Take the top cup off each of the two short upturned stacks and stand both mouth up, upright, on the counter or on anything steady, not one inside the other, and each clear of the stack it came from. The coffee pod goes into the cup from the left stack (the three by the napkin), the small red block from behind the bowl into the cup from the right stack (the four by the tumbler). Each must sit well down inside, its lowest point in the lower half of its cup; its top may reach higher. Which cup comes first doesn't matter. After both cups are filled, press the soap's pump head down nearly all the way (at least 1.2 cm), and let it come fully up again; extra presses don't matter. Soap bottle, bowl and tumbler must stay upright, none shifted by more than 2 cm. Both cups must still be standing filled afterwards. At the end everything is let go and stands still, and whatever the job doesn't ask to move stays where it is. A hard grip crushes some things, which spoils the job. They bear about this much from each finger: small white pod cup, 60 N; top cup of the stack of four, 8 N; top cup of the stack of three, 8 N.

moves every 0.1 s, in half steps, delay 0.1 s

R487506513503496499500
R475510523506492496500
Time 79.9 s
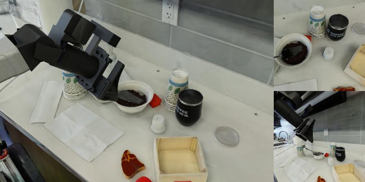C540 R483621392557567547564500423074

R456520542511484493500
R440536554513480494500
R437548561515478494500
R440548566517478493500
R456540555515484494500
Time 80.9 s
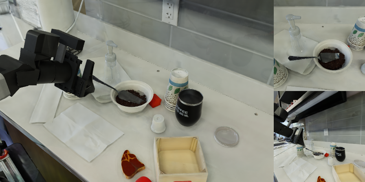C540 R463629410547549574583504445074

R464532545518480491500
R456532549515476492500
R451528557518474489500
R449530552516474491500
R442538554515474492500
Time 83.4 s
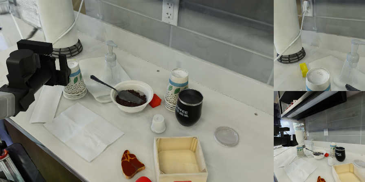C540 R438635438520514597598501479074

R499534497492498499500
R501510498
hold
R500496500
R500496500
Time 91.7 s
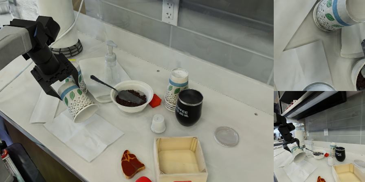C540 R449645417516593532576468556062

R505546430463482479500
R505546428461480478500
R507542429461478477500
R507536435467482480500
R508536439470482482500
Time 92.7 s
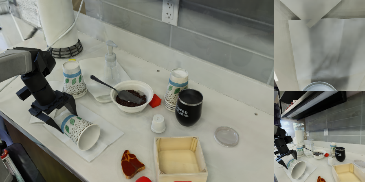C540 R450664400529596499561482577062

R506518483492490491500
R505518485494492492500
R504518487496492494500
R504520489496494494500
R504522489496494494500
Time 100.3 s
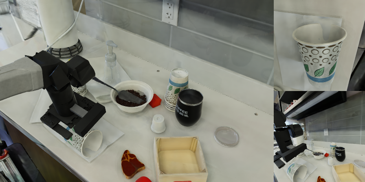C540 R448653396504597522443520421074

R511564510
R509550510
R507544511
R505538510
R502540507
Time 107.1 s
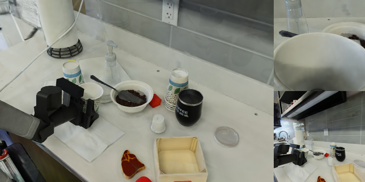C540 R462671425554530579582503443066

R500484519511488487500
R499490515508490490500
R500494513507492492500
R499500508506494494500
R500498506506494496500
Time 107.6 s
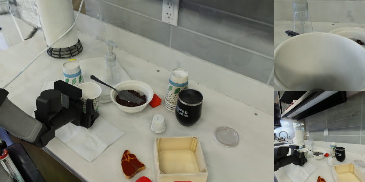C540 R462672427552525582585500447066

R500496506503494497500
R498496506
R498496506
R498496506
R498496506
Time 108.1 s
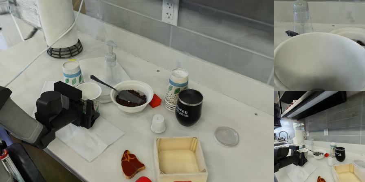C540 R462672427551523583585500447066

R499496504
R499496504
R501496503
R501496503
R501496503
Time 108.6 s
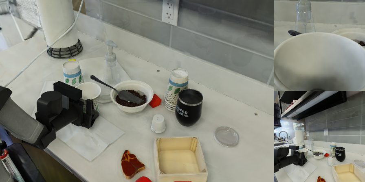C540 R462672428550523584586500449066

R501496503
R501496503
R501496503
R501496503
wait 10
R502498501502502501514
R502498501502502501508
R502498501502502501506
hold
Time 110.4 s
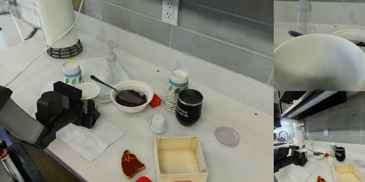C540 R462672428550523584586500449075

hold
hold
hold
R497498495
R495496490
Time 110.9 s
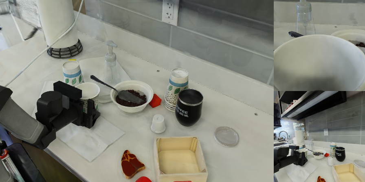C540 R462671428550522584586500449074

R490490480
R483486469
R474480453
R463488439
R458490431490500505500
R457488427485500506500
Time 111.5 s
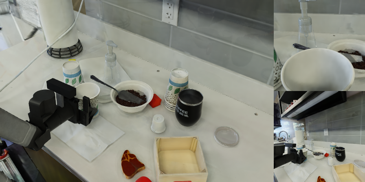C540 R460663424551515585586500449074

R465474423485500508500
R470468420482500509500
R482468420478502509500
R494458424475500511500
R522458440478500509500
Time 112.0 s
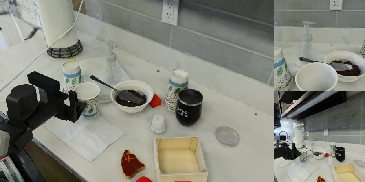C540 R456645413552511585585501448074

R539468452478496509500
R549500479478490509500
R548520501478486509500
R543526517482482509500
R545518524487482506500
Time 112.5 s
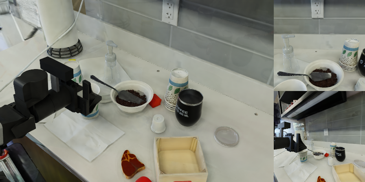C540 R470634407557516580581501442074

R552500526493482502500
R561488533499484497500
R543484529502486494500
R544482527503486492500
R552480528503486492500
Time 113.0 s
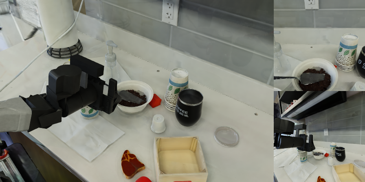C540 R483637411554523581583502444074

R572478531503488492500
R553482524502490494500
R549488525502490494500
R553492524502490494500
R571494528502490494500
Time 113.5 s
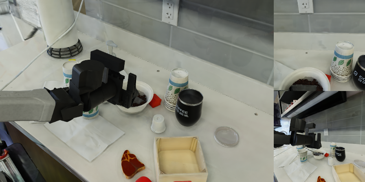C540 R497636416554521582583502445074

R555496518502492494500
R553498518502490494500
R556498521502490494500
R570500525500490494500
R555502518499492496500
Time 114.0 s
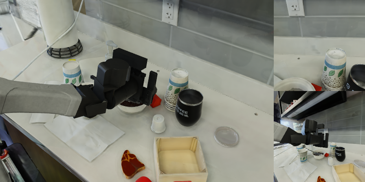C540 R511637420553520582583502445074

R544504515499492496500
R533502513499490496500
R535500514499492496500
R530504510499492496500
R523506508499492497500
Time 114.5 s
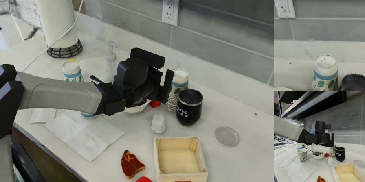C540 R522638423553519582584502445074

R516506508499492497500
R515504507499492497500
R513504506499492497500
R513504504499492497500
R513506504499494497500
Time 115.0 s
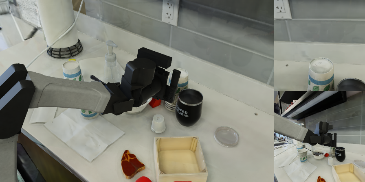C540 R526638424553519583584502446074

R509506503498494499500
R503506503498494499500
R499502502499494497500
R496504499498494499500
R496504499498494499500
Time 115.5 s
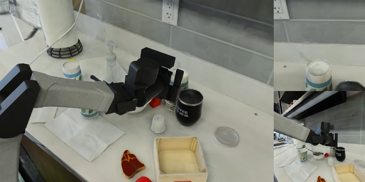C540 R528638424553519583584502446074

R496504501498494499500
R497506501498494499500
R497504501
R498506499
hold
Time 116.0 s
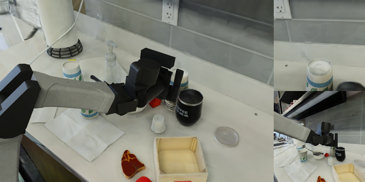C540 R528638424551518584585501448074

hold
hold
hold
R506504513
R513504523
R524508542
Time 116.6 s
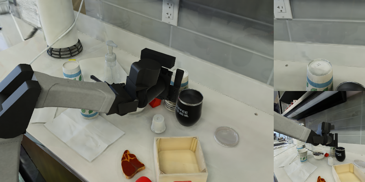C540 R529638425551518584586500448074

R529510552
R527516564
R523520563498502506500
R518520548496504505500
R516522535496506507500
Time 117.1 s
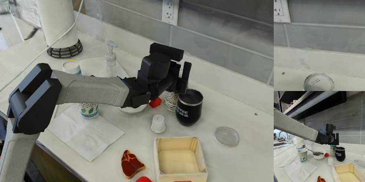C540 R535639435548516586587499451074

R514522526497508508500
R513522525498508506500
R508522522497508508500
R506522521497508508500
R506518519498506506500
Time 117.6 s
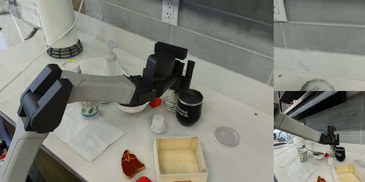C540 R539641440549517586587499451074

R506518519498506506500
R504520518498506506500
R502522518497506508500
R499520515497506508500
R497514509498508506500
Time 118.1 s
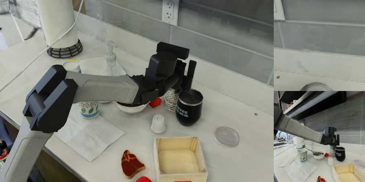C540 R540643442548517586587499451074

R496512507498508506500
R496512505498508506500
R496512507498506506500
R496510505498504506500
R497510503498504506500
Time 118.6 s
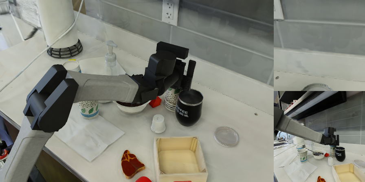C540 R540643443550517585586499450074

R500508500
R501504498
hold
hold
hold
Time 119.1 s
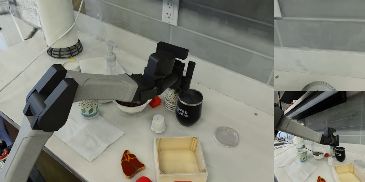C540 R540644443551519584585500448074

hold
R500500500500498500495
R500500500500498500495
R500500500500498500495
R500498500500498500495
R500498500500500500495
R502498501501500498495
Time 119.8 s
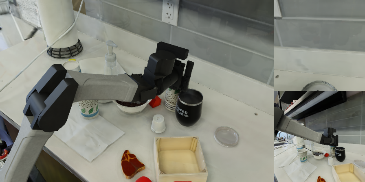C540 R540645443551520584585500448064

R502498501501500498495
R500498500501500498495
R502492501501500498509
R502484501
R502462501
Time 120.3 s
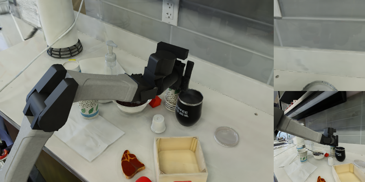C540 R540644443551520584585500448063

R501444498
R499414497
R497394497
R492370493
R488362492
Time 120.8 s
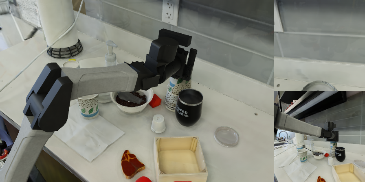C540 R541631444551518584585500448063

R476388484489496503500
R467424478480492504500
R455486472465486505500
R444534466451480507500
R431566462444474504500
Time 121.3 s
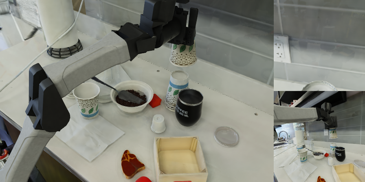C540 R538602441551515584586492449063

R422568461441470501500
R415560459440468497500
R405530456444464490500
R401512454448462485500
R399512449448464485500
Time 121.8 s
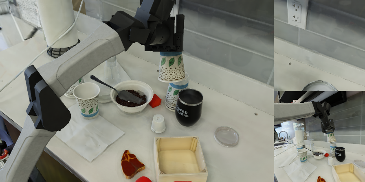C540 R527613435540544580592478466063

R393506443453466484500
R390490438460470480500
R402480440467476478500
R412480443472480478500
R420490448473482478500
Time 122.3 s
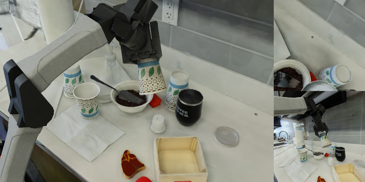C540 R509619427527563573595470492063

R415508444472482482500
R437506454478486484500
R437502454480486483500
R436498453481486481500
R421504446477484482500
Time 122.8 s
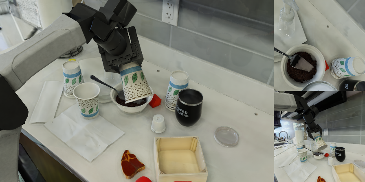C540 R496623421523573565594465506063

R436494457483486482500
R437496456483488482500
R434506451480488483500
R424516445476486484500
R438508452480488485500
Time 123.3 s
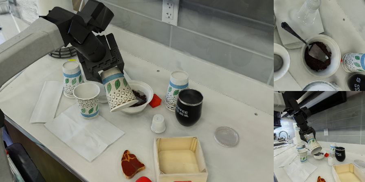C540 R483627415522579557590462519063

R441508451480488485500
R440514446478488484500
R427524442473484485500
R425534441467482485500
R431540443464480482500
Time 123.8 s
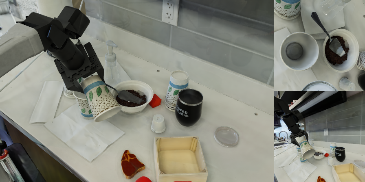C540 R469631409521586547586461533063

R451534450470484483500
R463546454466482482500
R470554456463480479500
R469566460458476480500
R470572465455474478500
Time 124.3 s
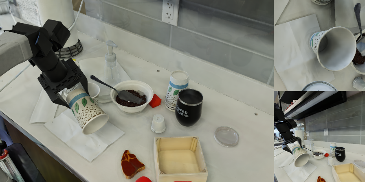C540 R458642404522593530578465552063

R477572467455474478500
R480580470453474478500
R491560476465480484500
R496552480472482484500
R499544485477484486500
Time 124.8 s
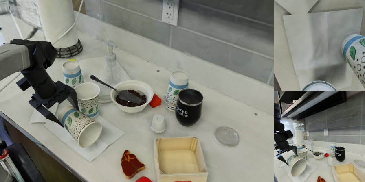C540 R451656400527596508566476571063

R497542489479484487500
R497546495484486490500
R501540496491490490500
R503534499494490492500
R502530501496490492500
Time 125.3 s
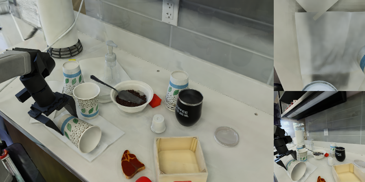C540 R450663397530595498561483578063

R503528503498492493500
R504526501500494494500
R504526501502494494500
R504526501501494496500
R504526501501494496500
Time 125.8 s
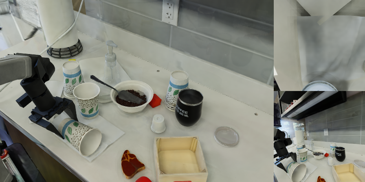C540 R450667397532595496559483579063

R504520501501494496500
R502516501501494496500
R503510499501494496500
R503510499501496496500
R503510499501496496500
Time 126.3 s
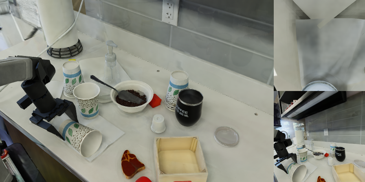C540 R450668398532595497559483579063

R503508499501496496500
R503506499
hold
hold
hold
